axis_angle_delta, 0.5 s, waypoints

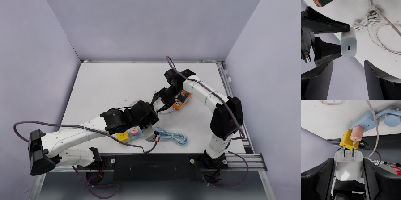R 259 -19 164, -13 52 -84, -70 -65 -29, 42. L 219 18 204, 45 -53 -72, -30 67 -68, 54. Camera -112 12 853, 52 0 -86, -1 -100 0

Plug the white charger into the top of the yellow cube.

right gripper: 0.0
left position: 2.5 -2.6 -3.3; rotation: -0.68 -0.74 0.01 1.1; gripper: 5.4
